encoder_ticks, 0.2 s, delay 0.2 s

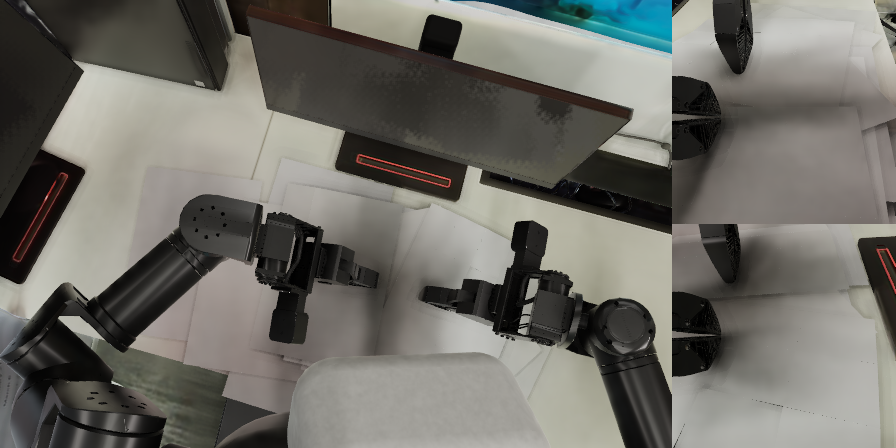R joints -6 -35 24 -100 -114 61 -43, 290 -67 27, 3 58 -81, -4 -81 -58, 0. L joints -11 35 -33 -100 -64 -54 -48, 293 24 34, 2 -58 -81, -1 81 -58, 0. Camera 146 54 1129, 21 5 -98, 22 -98 0
1975,1647,2326,910,756,2737,1555,0,1922,2444,1675,905,1324,1431,1502,0

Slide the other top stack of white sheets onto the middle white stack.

1976,1646,2327,912,756,2736,1548,0,1922,2442,1672,908,1321,1431,1502,0
